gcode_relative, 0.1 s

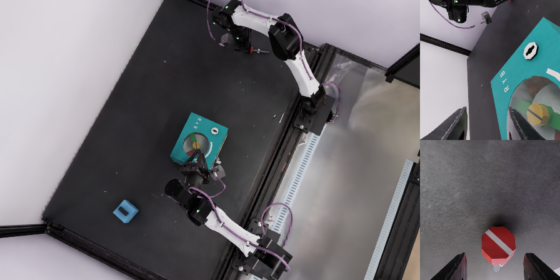R 344 -435 39, -38 -14 -91, 35 -94 -1, 38. L 309 100 209, 24 -92 -30, -49 15 -86, 27. Camera 192 275 1369, 9 -20 -98, -90 -43 0

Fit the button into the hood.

T1 G91 G1 X-1.2 Y-0.6 Z-2.6 A0.0 B0.0 C0.0 S38.4
T2 G91 G1 X0.0 Y0.0 Z0.0 A0.0 B0.0 C0.0 S26.3
